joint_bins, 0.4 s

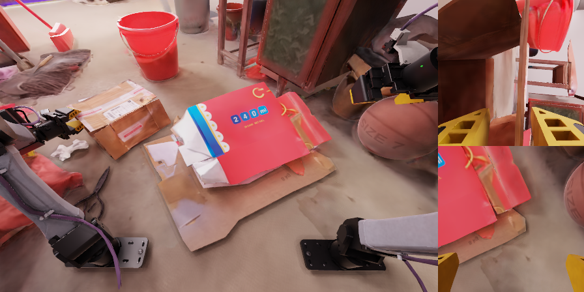R joints -13 78 99 -84 -5 -12, 275 -360 318, 45 -2 -89, 0 -100 2, 93. L joints 47 124 70 25 68 -62, 436 559 118, 90 -38 -19, 17 -8 98, 32. Camera -79 13 566, 64 1 -77, 1 -100 0

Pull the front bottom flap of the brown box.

128 128 128 128 128 128 255 125 130 130 134 124 123 0
